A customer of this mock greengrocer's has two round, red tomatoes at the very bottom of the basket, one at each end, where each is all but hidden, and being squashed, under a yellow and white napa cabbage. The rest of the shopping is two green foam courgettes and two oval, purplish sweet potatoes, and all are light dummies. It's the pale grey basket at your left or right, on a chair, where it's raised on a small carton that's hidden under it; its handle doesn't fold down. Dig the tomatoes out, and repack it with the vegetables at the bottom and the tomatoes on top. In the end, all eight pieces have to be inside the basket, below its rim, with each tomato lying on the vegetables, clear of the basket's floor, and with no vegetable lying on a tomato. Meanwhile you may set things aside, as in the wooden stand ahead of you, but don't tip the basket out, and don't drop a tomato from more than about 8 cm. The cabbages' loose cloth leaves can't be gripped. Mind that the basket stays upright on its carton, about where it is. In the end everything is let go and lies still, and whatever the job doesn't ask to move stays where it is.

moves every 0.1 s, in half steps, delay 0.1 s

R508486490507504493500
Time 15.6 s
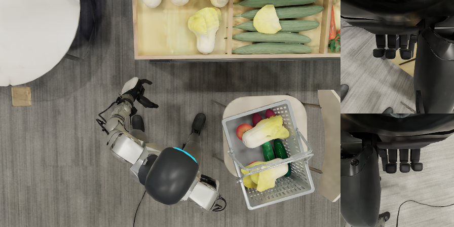C594 R520908154453568556567569473104e523810152 L470897249580560492525456414107e443811217

R513474480515506486500
R526452481525508476500
R540438484530512469500
R549420487531512463500
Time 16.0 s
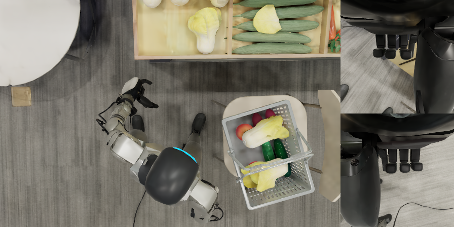C594 R520900146462567563573564476104e520804142 L470897249580560492525456414107e443811217

R551412491531512460500
R551404491529512460500
R550400489527510456500
R548396486523510454500
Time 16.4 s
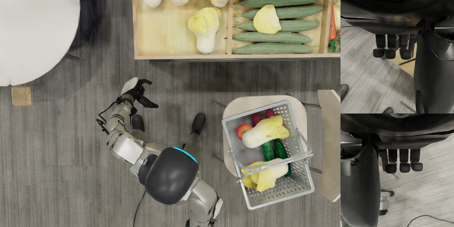C594 R526885142480562576583551479104e513793132 L470897249580560492525456414107e443811217

R547396484519508452500
R541396483514506452500
R536398482510504453500
R533402481505504453500
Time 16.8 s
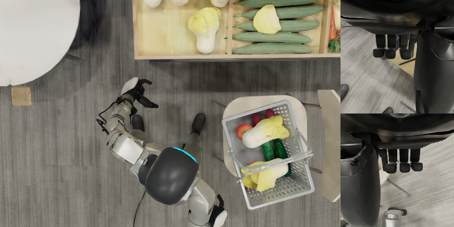C594 R531868139499558581593529480104e508785128 L470897249580560492525456414107e443811217

R534406478502504451500
R531414475497502452500
R531418470493500452500
R531426460487500454500
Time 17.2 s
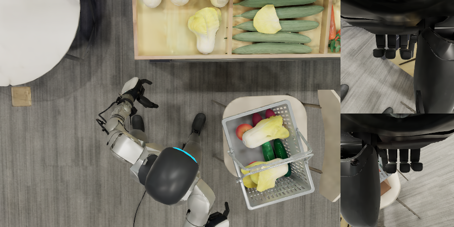C594 R535854136516556581598503479104e504781127 L470897249580560492525456414107e443811217

R535430455485498455500
R542434451479496457500
R547434448475496459500
R564436451474490460500
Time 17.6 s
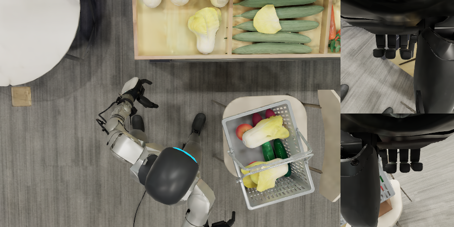C594 R540845130527558577596477483104e504779127 L470897249580560492525456414107e443811217

R576436453472486461500
R566450462477488472500
R552462473482492480500
R545470480486496485500
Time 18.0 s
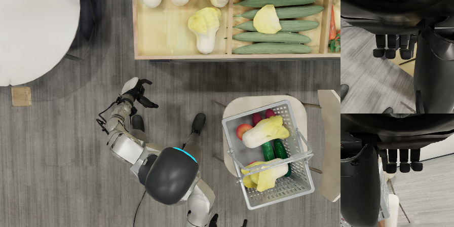C594 R550838126530562572592462495104e508778125 L470897249580560492525456414107e443811217

R544470483487496484500e503494498
R545470480487496484500e503498498
R543468479487494484500
R541472483487494487500
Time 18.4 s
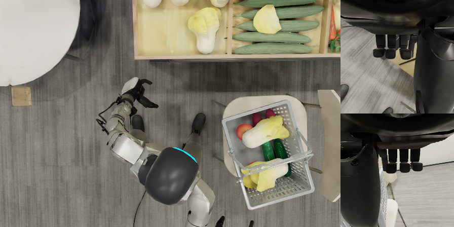C594 R555837125530565570590457502104e509778125 L470897249580560492525456414107e443811217

R543470486487494487500
R546470489487494487500
R549468487488494486500
R548466486487494484500
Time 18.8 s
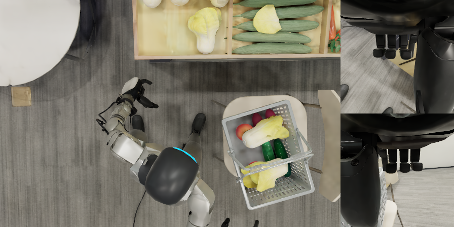C594 R561835125527568568588454510104e512777125 L470897249580560492525456414107e443811217

R547468484487494484500
R546468489487492487500
R547468491488492489500
R546468494488494489500
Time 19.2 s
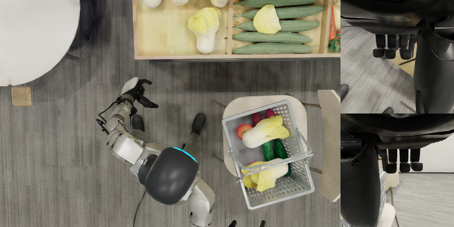C594 R566834125525572565586452519104e515776124 L470897249580560492525456414107e443811217

R549468494488494486500e509494499
R550466496488494486500e509496499
R549466494488492486500
R537472495492496488500
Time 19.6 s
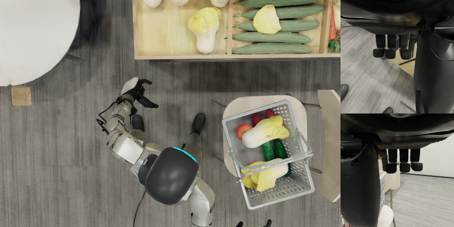C594 R571832125524575562583452526104e517776124 L470897249580560492525456414107e443811217

R537470498492496488500
R542468502492494488500
R547466505491492489500
R550464503491494487500
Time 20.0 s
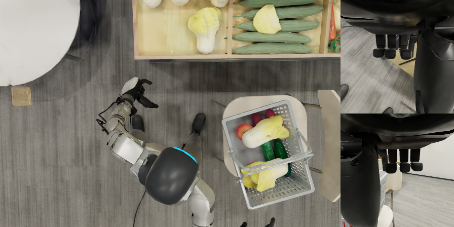C594 R575831126521578560581452533104e520775124 L470897249580560492525456414107e443811217

R550464503491494487500
R551464505491494487500
R547466505494494487500
R544466509494494487500
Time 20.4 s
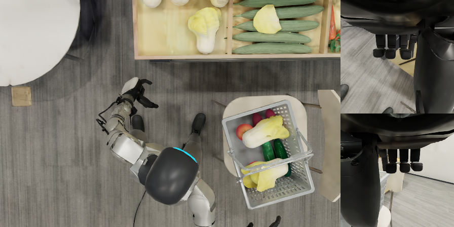C594 R580830128519580556579453540104e523774124 L470897249580560492525456414107e443811217

R545466511494494487500
R548466514494492487500
R550464515494492487500
R549466516494494487500
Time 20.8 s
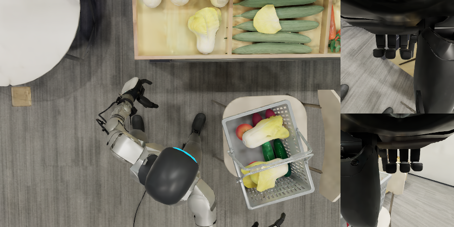C594 R585829130517583553575454547104e526773125 L470897249580560492525456414107e443811217

R548466514493494490500
R548464519495494489500
R546464520495492489500
R544466524497492488500
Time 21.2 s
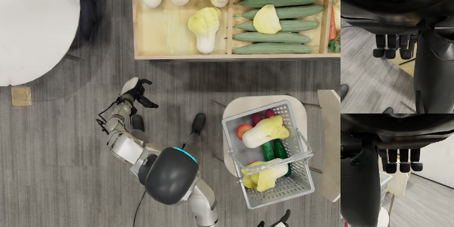C594 R589828132514586550573457554104e529771125 L470897249580560492525456414107e443811217

R544464527497492488500
R544466527495492489500
R546464530498492489500
R546464530498492489500
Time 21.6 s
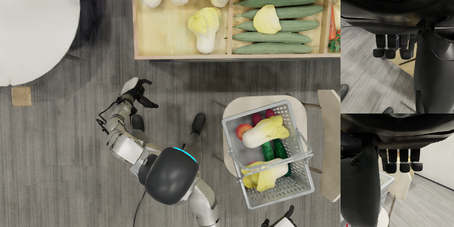C594 R593827136511588546569460560104e532770126 L470897249580560492525456414107e443811217

R546464530498492489500
R536466522500494488500
R534468526501494490500
R532468531499494491500
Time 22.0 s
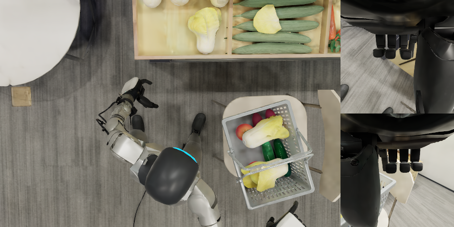C594 R596826139509590543566462565104e535769127 L470897249580560492525456414107e443811217

R535468539499492491500
R537466543499490491500
R537466543499490491500
R536466541500490493500
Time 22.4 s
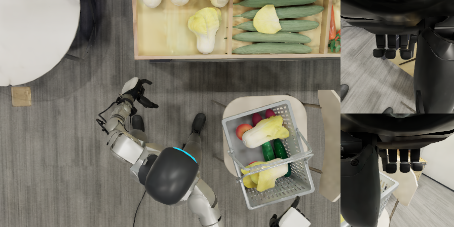C594 R598826143505592539563467570104e536767128 L470897249580560492525456414107e443811217

R533466540502492492500
R531468532503494491500
R525470531505496492500
R525470534505494492500
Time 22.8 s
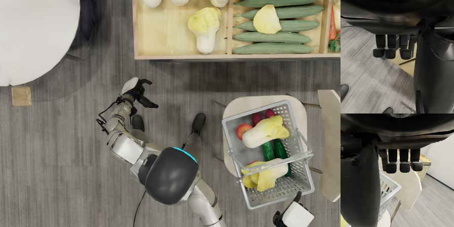C594 R600826146502593536560470574104e539766129 L470897249580560492525456414107e443811217

R524468537505494492500
R524468537505494492500
R523470535505496492500
R524470532506496491500
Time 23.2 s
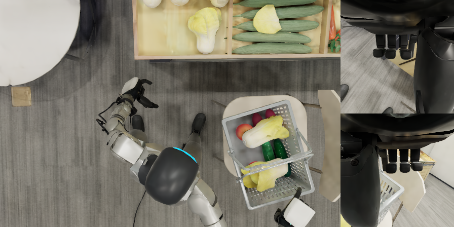C594 R600826149500594534558473577104e540765130 L470897249580560492525456414107e443811217

R522470531505496490500
R524470530505496490500
R522468531506496491500
R523468528506496491500
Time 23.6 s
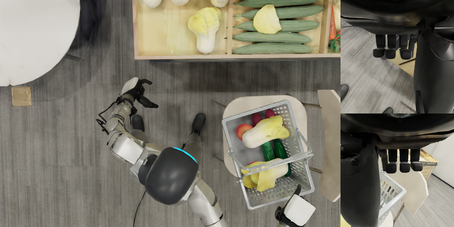C594 R601826151498595532556475579104e540765130 L470897249580560492525456414107e443811217

R523468528506496491500
R521470529507498493500
R520470527507498493500
R520470527509498492500
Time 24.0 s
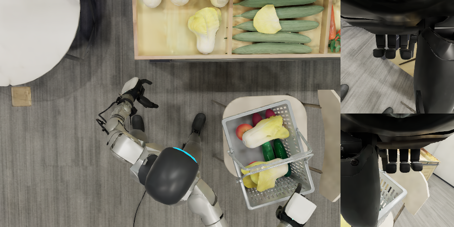C594 R601826153497595531555476580104e541764130 L470897249580560492525456414107e443811217

R520468527508496490500
R520470527508496490500
R521470529506496491500
R522470526506498491500
